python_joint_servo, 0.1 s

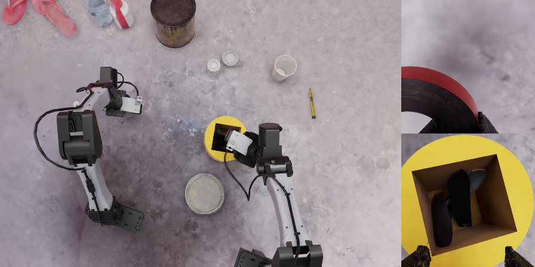R joints 24 109 78 -36 -22 -59, 372 -45 277, 17 49 -86, 98 -10 14, 47. L joints 22 136 83 -37 0 97, 373 434 99, 0 0 -100, -97 -26 0, 21. Camera 235 35 1291, 12 5 -99, 34 -94 -1
right.servo_j([0.420, 1.904, 1.360, -0.632, -0.388, -1.023])
right.gripper.move(0.047)
left.servo_j([0.392, 2.371, 1.446, -0.646, -0.003, 1.695])
left.gripper.move(0.021)

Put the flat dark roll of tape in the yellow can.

right.servo_j([0.413, 1.853, 1.246, -0.571, -0.425, -1.028])
right.gripper.move(0.087)
left.servo_j([0.346, 2.326, 1.416, -0.659, -0.002, 1.654])
left.gripper.move(0.017)
